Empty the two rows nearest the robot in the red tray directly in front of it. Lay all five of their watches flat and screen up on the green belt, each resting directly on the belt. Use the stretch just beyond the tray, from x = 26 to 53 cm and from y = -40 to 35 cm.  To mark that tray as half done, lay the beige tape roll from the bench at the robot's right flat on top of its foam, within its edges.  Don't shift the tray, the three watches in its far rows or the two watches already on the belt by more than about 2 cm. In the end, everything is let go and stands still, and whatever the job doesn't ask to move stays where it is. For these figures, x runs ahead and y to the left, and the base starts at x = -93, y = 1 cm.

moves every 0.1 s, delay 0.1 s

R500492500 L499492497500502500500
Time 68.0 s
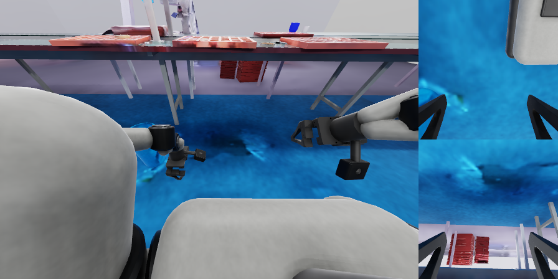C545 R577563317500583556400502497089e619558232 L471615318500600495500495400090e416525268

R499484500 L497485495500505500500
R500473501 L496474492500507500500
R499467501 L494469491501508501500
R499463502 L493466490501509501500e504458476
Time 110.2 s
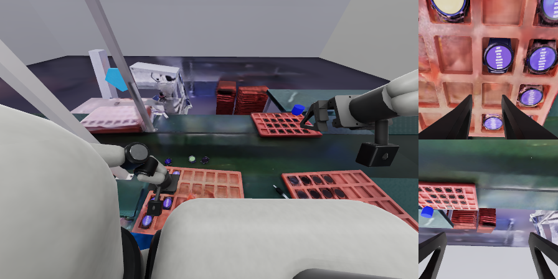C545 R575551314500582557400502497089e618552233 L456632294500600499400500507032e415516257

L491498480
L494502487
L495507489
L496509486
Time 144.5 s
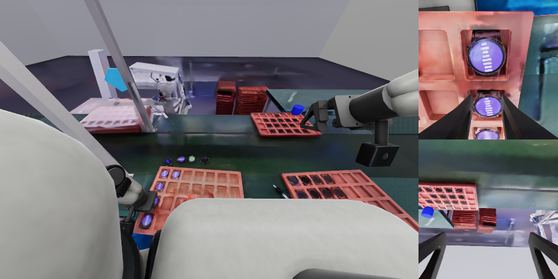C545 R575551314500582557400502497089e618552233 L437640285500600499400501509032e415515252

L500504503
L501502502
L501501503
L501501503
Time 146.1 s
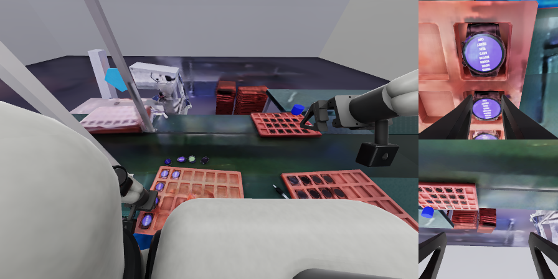C545 R575551314500582557400502497089e618552233 L436643287501600500400501509032e415517255

L500503500
L500503501
L501502500500500500495
L501500498500500500495
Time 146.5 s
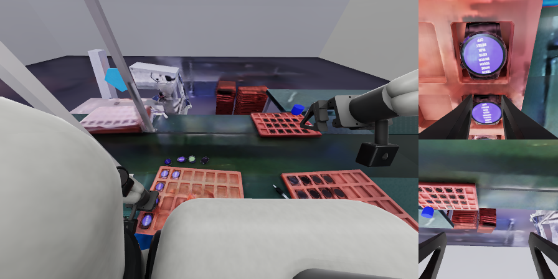C545 R575551314500582557400502497089e618552233 L437644287501600499400501509030e415518256

L502499499500500501492
L503499500500500501495
L500499500500499501492
L499500500500500500495
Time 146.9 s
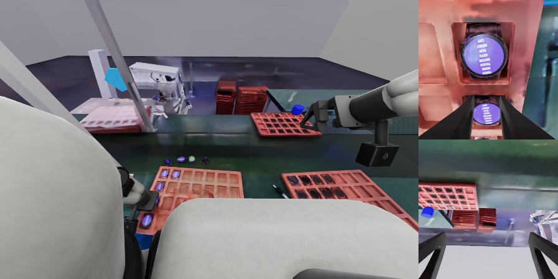C545 R575551314500582557400502497089e618552233 L437644287501600499400501509027e415518256

L499500500500500500512
L501499500500500500513
L501499500500500500509
hold
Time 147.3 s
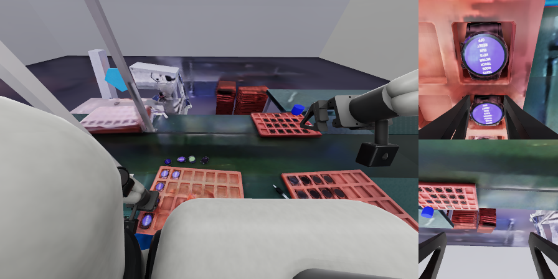C545 R575551314500582557400502497089e618552233 L437644287501600499400501509038e415518256

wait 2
L501500500
L501501501
L501501502
L500501502
L499500502
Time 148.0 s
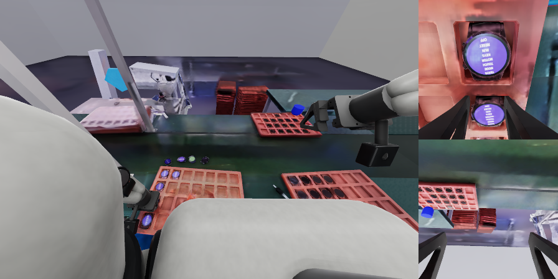C545 R575551314500582557400502497089e618552233 L437645287501600499400501510038e415518257

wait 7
L500500501
L500501501
L500501501
L500501502
hold
hold
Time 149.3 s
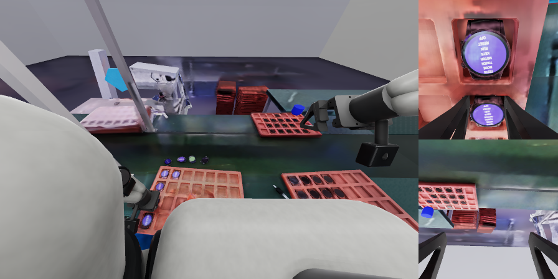C545 R575551314500582557400502497089e618552233 L437645287501600499400501509038e415519257

hold
hold
hold
L500500501500500500495
L500500501500500500495
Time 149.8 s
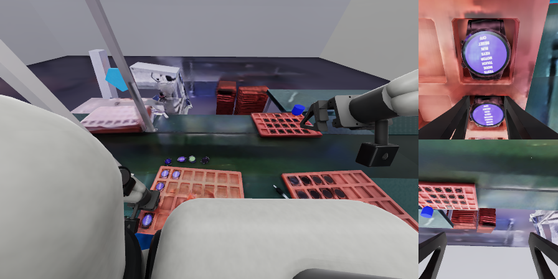C545 R575551314500582557400502497089e618552233 L437645288501600499400501509037e415519257

L500500501501501501492
L500500501501501501492
L501500500500500500495
L500500500500500500506
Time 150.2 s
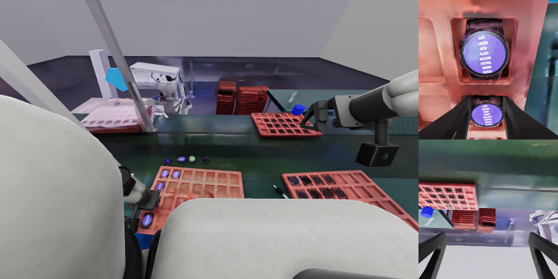C545 R575551314500582557400502497089e618552233 L437645288501600499400501509035e415519257

L501498500
L500497501
L500494501
L500492500
L499488500
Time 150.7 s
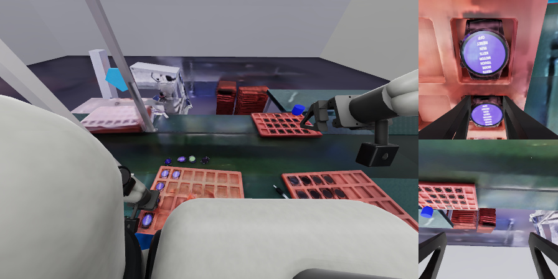C545 R575551314500582557400502497089e618552233 L437645288501600499400501509035e415518257

L499486500
L500484504
L501482507
L503483520501498501500
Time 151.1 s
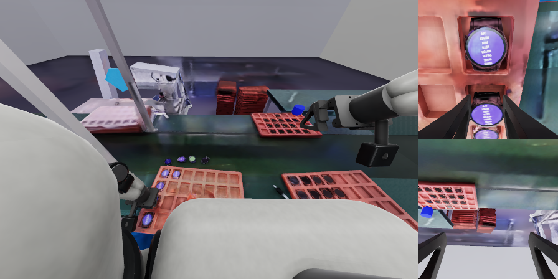C545 R575551314500582557400502497089e618552233 L437640289501600499400501509035e415516255

L504486531501495501500
L505491531500493501500
L503496526500492501500
L502499521499490501500
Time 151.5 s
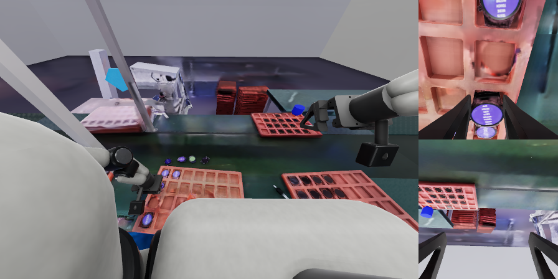C545 R575551314500582557400502497089e618552233 L440635302501600501400501499035e416516259

L503500521499489500500
L504501521499489500500
L504501521499488501500
L503501521499487501500
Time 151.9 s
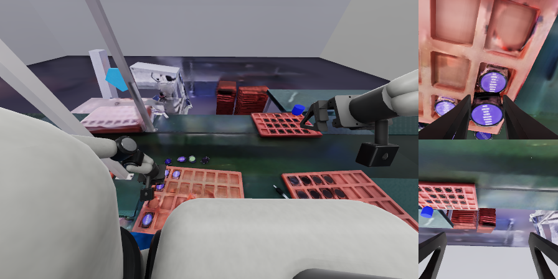C545 R575551314500582557400502497089e618552233 L442635311501600500401501484035e417518264

L504500521499487500500
L503501521499487500500
L503501521499487501500
L504501521499486501500
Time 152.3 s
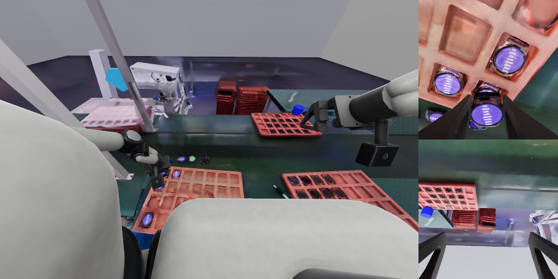C545 R575551314500582557400502497089e618552233 L443635321501600500407501464035e418521269

L504501521499486500500
L504501521499486500500
L503501521499486501500
L505501521499487500500
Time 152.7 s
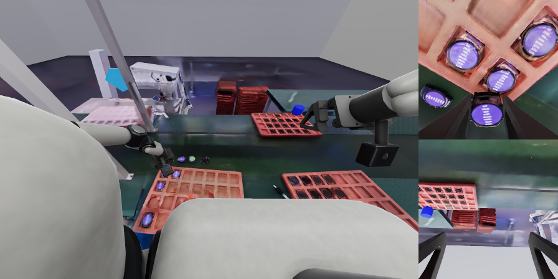C545 R575551314500582557400502497089e618552233 L445635332501600500418501443035e419524274

L505501522500487500500
L504502521499487500500
L504502520499487500500
L504501521499488501500
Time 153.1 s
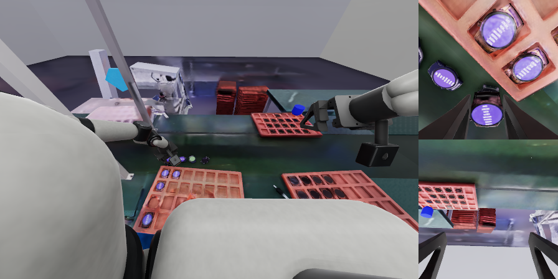C545 R575551314500582557400502497089e618552233 L447635343501600501431501428035e422528279

L505501521499489500500
L506502527499488500500
L506503530499487500500
L508503528499488500500
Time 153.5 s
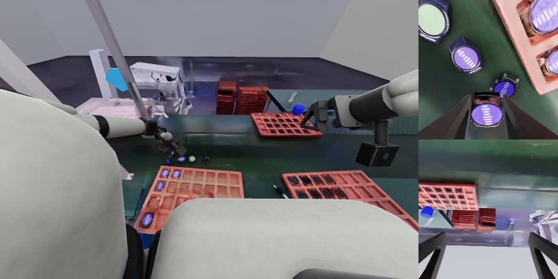C545 R575551314500582557400502497089e618552233 L449635355500600501446501416035e426532285

L509509526499494500500
L507515525
L506516520498500500500
L506511509
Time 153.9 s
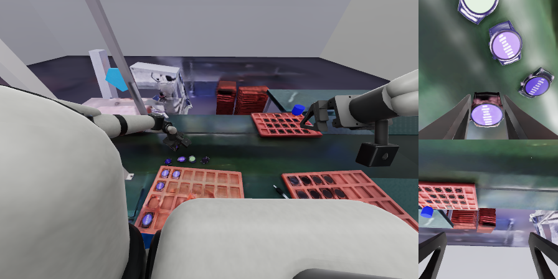C545 R575551314500582557400502497089e618552233 L451639366501600501452501412035e431539292

L504512501
L500515498
L498516497
L500513498
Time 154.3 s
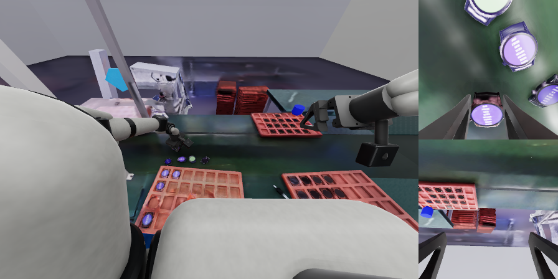C545 R575551314500582557400502497089e618552233 L452644367500600499452500412035e434543294

L501509500
L501504500
L500504499
L499504500
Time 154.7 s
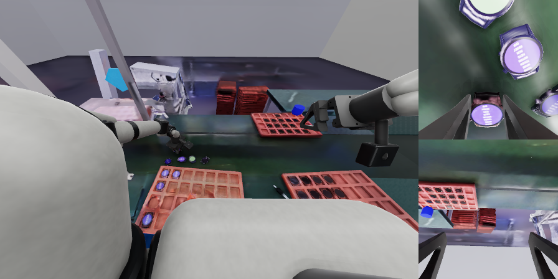C545 R575551314500582557400502497089e618552233 L452647367501600499452500412035e435546295

L499505499
L500506499
L500505499
L500504499
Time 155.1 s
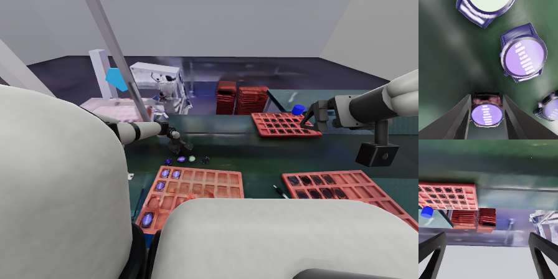C545 R575551314500582557400502497089e618552233 L452649367501600499452500412035e436547295

L500502500
hold
hold
hold
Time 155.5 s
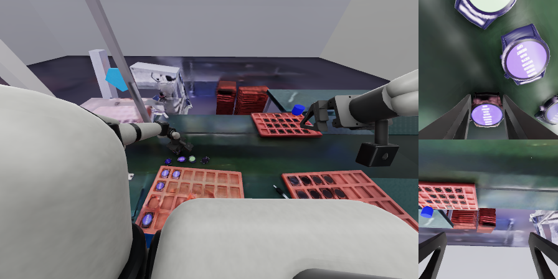C545 R575551314500582557400502497089e618552233 L452650367501600499452500412035e436547295

hold
L500500499501501500516
L499500499500500500516
L499500499500500501510
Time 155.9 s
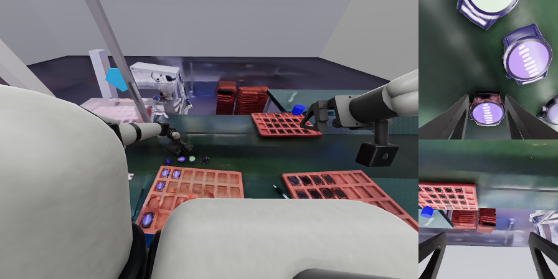C545 R575551314500582557400502497089e618552233 L452650367501600500452501413049e436547295

hold
hold
hold
L500493499
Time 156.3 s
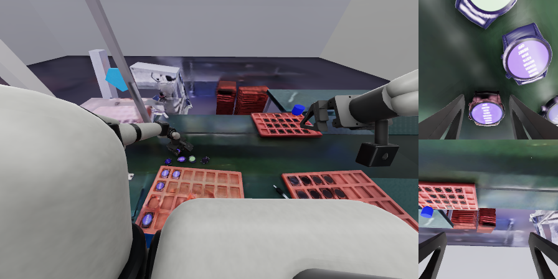C545 R575551314500582557400502497089e618552233 L452650367501600500452500413049e436547295

L500487500
L498474501
L497462504
L494456493501502500500
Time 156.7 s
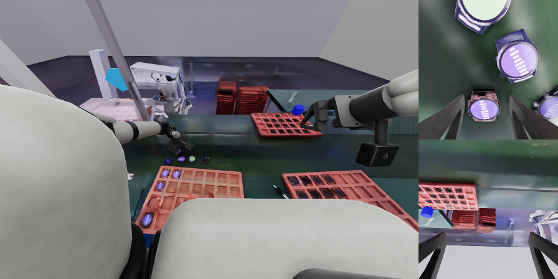C545 R575551314500582557400502497089e618552233 L453643366501600500451500413049e433542292

L492455480501505500500
L488470469500508501500
L486483468500509501500
L490491467501510500500
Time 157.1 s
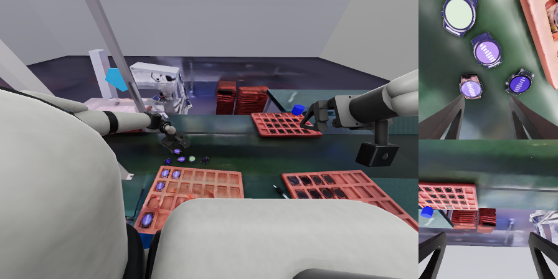C545 R575551314500582557400502497089e618552233 L451632356500600499443499418049e426532286

L493494470501510500500
L493493476501510500500
L494493479502510500495
L494495477501510500495
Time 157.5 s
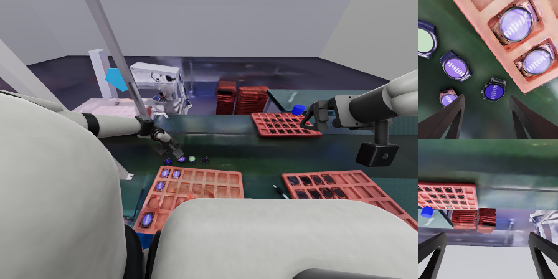C545 R575551314500582557400502497089e618552233 L448631342500600499430500429048e421526278

L494496475501511500492
L494495476501511500492
L495495476501511500492
L495495477501511500495
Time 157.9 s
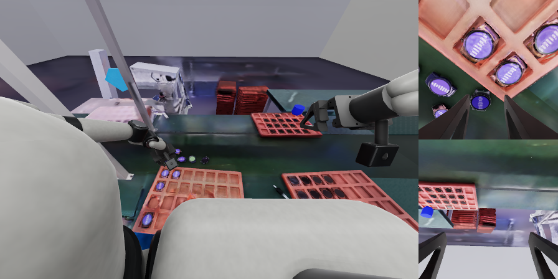C545 R575551314500582557400502497089e618552233 L446632331500600499419499441035e419522272

L495495476501511499500
L495496476501511499500
L494496476501511500500
L495496476501511500500
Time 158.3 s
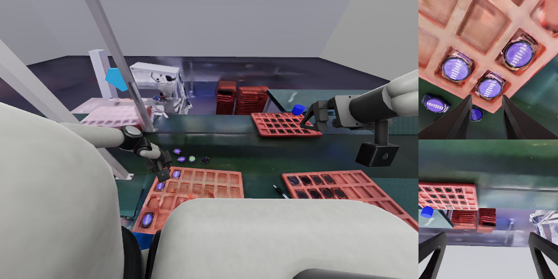C545 R575551314500582557400502497089e618552233 L444632320500600499411499455033e417519266

L495495476501511500500
L495495475500511500500
L495496475500511499500
L496496476501511499500
